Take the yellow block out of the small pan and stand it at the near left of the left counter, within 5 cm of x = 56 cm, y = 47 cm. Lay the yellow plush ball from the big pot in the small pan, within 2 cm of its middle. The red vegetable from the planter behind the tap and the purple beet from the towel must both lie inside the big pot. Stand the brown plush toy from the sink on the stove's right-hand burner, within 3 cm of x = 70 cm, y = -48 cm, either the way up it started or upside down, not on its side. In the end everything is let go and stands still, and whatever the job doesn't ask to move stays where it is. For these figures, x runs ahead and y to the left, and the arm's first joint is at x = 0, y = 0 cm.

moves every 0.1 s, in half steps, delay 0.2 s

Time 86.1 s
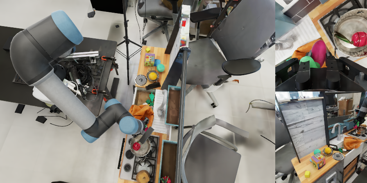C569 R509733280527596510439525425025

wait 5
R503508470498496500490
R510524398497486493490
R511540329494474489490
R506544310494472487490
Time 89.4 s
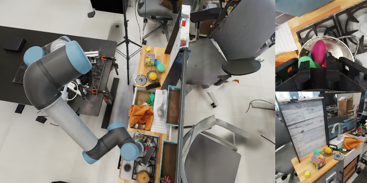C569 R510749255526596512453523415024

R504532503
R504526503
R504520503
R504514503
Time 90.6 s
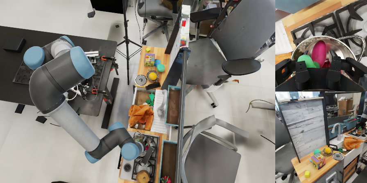C569 R510755255526596511454523414044

R477414492500500500540
R469390490500500500540
R451382499498500498540
R439382509498500498540
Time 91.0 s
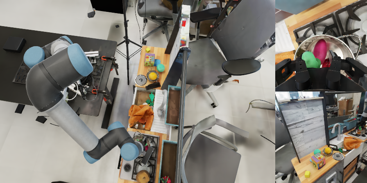C569 R509748255526596511454523414044

R436394515498500498527
R436406519500500500513
R446424519
R454438516
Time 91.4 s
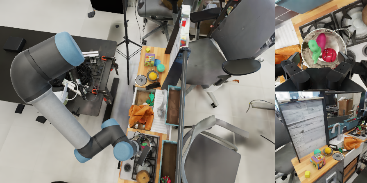C569 R503737256526596511454522414084

R465454512
R472464507
R481474503
R486480501
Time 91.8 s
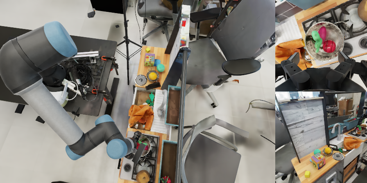C569 R497730258526596511454523414085

R490486500
R492488499
R494490499
R494492497
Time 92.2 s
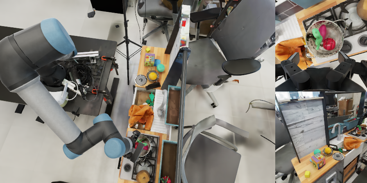C569 R496728259526596511454523414085

R496492497
R498494498
hold
hold
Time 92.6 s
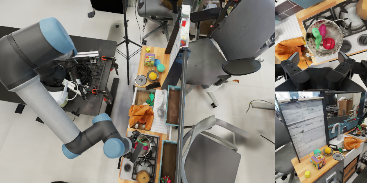C569 R495727258526596511454523414085

hold
hold
hold
hold
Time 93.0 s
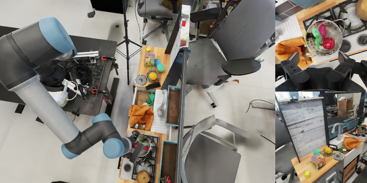C569 R495726258526596511454523414085

hold
hold
hold
hold
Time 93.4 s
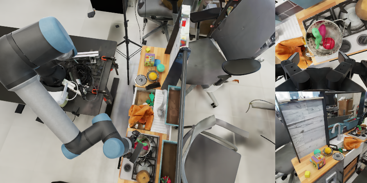C569 R495726258526596511454523414085

hold
hold
hold
hold
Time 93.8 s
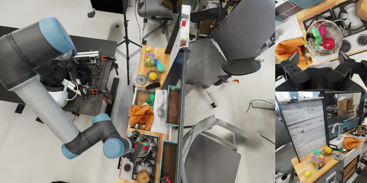C569 R495726258526596511454523414085

hold
hold
hold
hold
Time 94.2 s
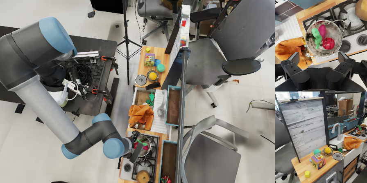C569 R495726258526596511454523414085

done
